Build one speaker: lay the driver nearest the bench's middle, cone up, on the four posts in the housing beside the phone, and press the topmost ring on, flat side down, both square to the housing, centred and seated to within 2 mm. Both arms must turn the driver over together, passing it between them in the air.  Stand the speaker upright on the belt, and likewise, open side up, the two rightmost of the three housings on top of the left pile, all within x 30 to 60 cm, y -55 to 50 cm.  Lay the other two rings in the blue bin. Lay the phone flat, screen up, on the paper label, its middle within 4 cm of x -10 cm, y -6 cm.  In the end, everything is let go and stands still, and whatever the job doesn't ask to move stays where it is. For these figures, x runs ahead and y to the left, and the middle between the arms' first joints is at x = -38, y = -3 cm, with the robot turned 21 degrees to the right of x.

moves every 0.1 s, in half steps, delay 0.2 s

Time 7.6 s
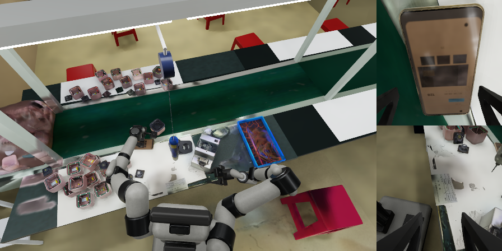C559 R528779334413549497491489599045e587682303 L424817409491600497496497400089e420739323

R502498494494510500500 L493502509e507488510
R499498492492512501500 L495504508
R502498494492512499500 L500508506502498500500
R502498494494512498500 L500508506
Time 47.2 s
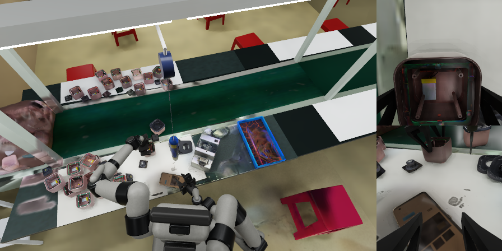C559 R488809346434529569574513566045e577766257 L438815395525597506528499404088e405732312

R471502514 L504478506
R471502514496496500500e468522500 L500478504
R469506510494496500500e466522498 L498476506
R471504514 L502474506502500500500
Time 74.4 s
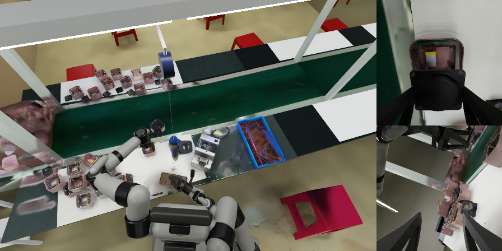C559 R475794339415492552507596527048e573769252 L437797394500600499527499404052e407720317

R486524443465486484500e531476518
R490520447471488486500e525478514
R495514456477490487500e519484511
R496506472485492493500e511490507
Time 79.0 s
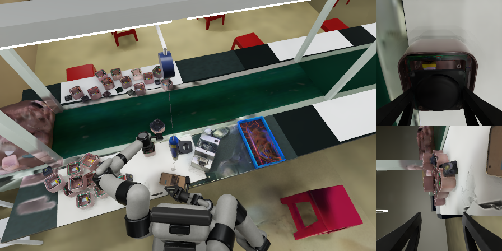C559 R472800326411520540520598496048e580763257 L437810394499600498529499404052e410728318

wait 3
L502500502
L502500504
hold
hold
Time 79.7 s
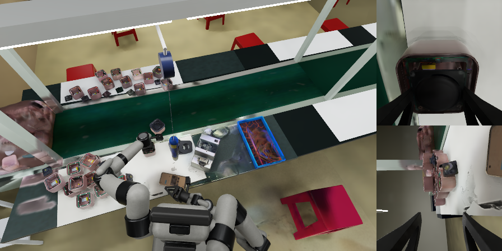C559 R472800326411520540520598496048e580763257 L437811394499600498529499404052e411729318

hold
hold
L500498500500498500515
L500500498500498500515
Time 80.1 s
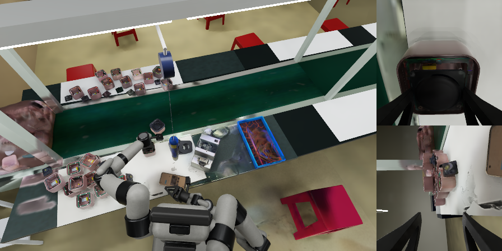C559 R472800326411520540520598496048e580763257 L437812394499600498529499404052e411729319

L500500498500498500512
hold
hold
hold
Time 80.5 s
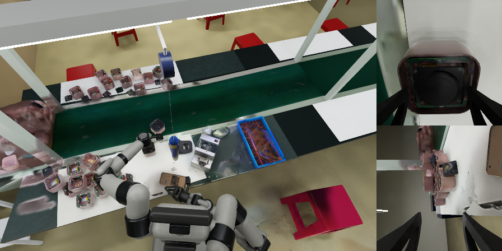C559 R472800326411520540520598496048e580763257 L437811395499600498530499404066e411729319

hold
L502488500
L502476500
L502470498
L496466500
L498480496
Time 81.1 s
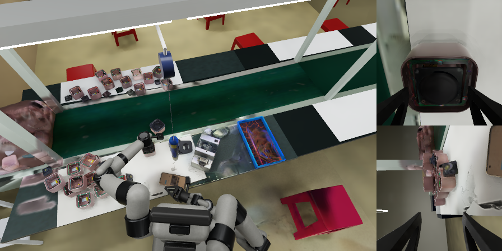C559 R472800326411520540520598496048e580763257 L438809395499600500530500404066e411728319

L500484494498500498476
L501480490496500498476
L497472492496500500486
L498466496
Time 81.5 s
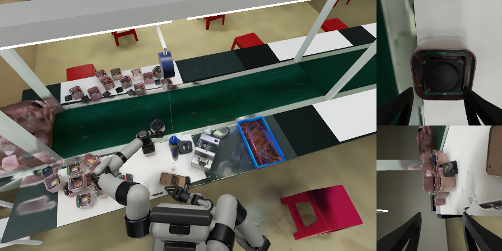C559 R472800326411520540520598496048e580763257 L438804395500600500530500405040e409725318

L502482494
L501498492
L499506490
L499506490
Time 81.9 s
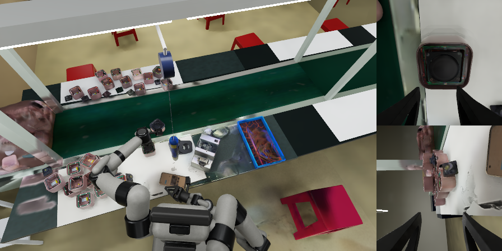C559 R472800326411520540520598496048e580763257 L438799396499600501530501405041e409723318

L501506490
L501506490
L500504494
hold
hold
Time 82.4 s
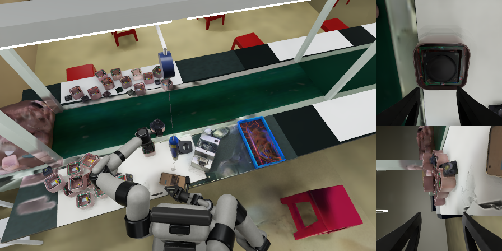C559 R472800326411520540520598496048e580763257 L438799395499600500530500404041e409723318

hold
L514506505502504496500e504506502
L552520523503512486500e517526511
L599538544508520473500e540550521
L652550556511526459500e560572528
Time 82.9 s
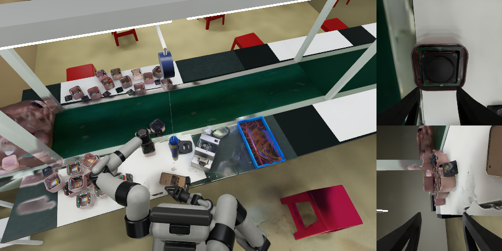C559 R472800326411520540520598496048e580763257 L439800395501600499528499404041e410724319

L688554552511526447500e576584529
L703546543512524441500e586586524
L700534531512520441500e589578516
L682522518510514445500e583566509
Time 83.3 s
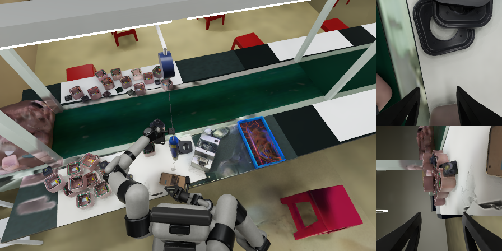C559 R472800326411520540520598496048e580763257 L472810407534594504509501400041e422737324

L641510511509508455500e568548503
L588502504506504470500e542530499
L538498505503500486500e518514499
L505498510504496496500
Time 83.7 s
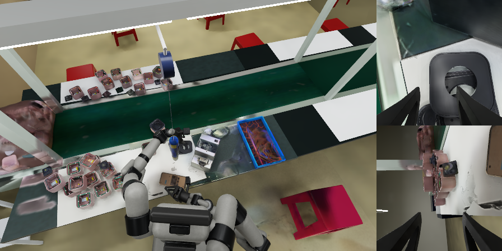C559 R472800326411520540520598496048e580763257 L500813408559580504501504400041e435747326

L497498508
L496500506
L496500506
L498498506
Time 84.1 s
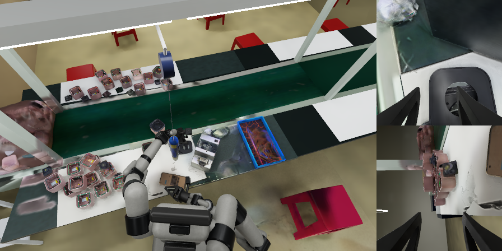C559 R472800326411520540520598496048e580763257 L503813408562578505502504400041e437749325

L498498504
hold
hold
hold
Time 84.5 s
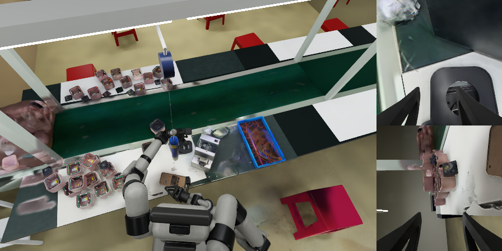C559 R472800326411520540520598496048e580763257 L502812409562578506503505400041e437749325

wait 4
L500512502
L500524502
L498534502498498498500
L504524498
L504518500
L504518500
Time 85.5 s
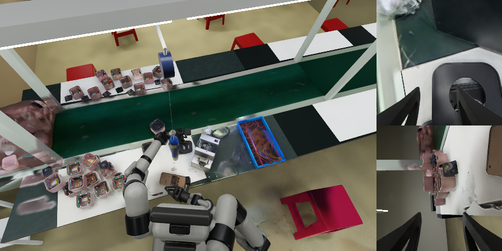C559 R472800326411520540520598496048e580763257 L501816410563577506503505400041e438750325

L502516500
L504512498
L502512500
L502512498
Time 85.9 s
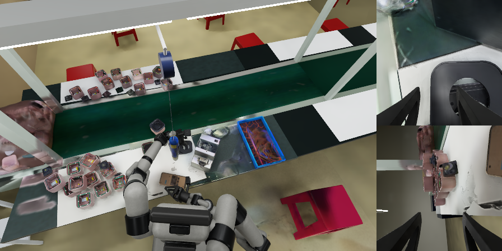C559 R472800326411520540520598496048e580763257 L501819410564577506504505400041e440750326

L500510498
L502506498
L502504500
L502504500500500500468
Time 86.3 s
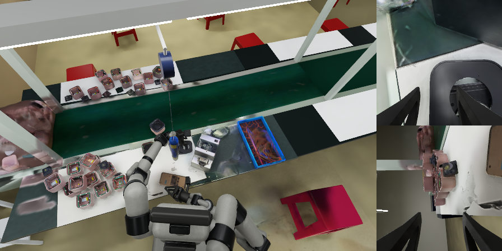C559 R472800326411520540520598496048e580763257 L501820410564577506504505400041e441750326

L502504498500500500468
L500502498500500500480
L500502498500500500489
L502502498500500500489
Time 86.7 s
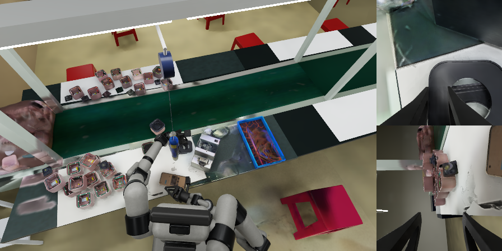C559 R472800326411520540520598496048e580763257 L502820410564577506504505400021e441750326

L502502498498500500489
L500492498
L500478498
L502466502
L500466500
L498472498
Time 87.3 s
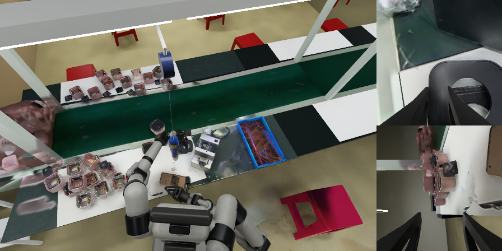C559 R472800326411520540520598496048e580763257 L502817411564576508504506400021e440750326

L498482498
L500492498
L502496498
L502494498
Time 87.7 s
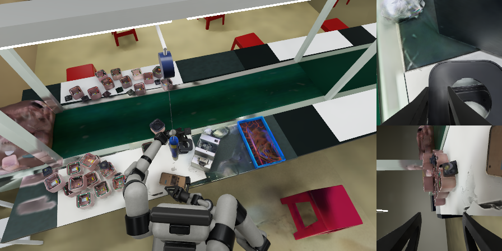C559 R472800326411520540520598496048e580763257 L502815410564576508505506400020e438750325

L502494498
L502494498
L502494500
hold
hold
